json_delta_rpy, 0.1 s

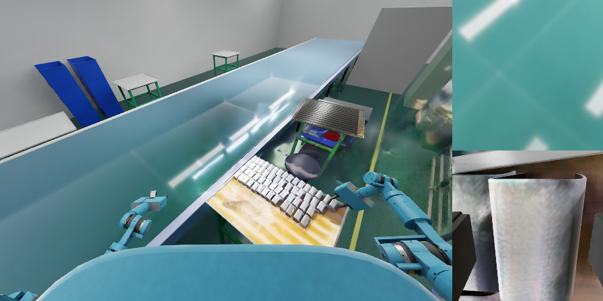R 515 -627 45, 24 20 -95, -72 -63 -31, 50. L 534 417 96, 74 1 -68, 1 -100 0, 72. Base. Camera 58 0 905, 73 2 -68, 0 -100 -3

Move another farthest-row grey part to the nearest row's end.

{"right": {"position": {"x": -0.2, "y": -0.6, "z": -1.5}, "grip": 0.67}}
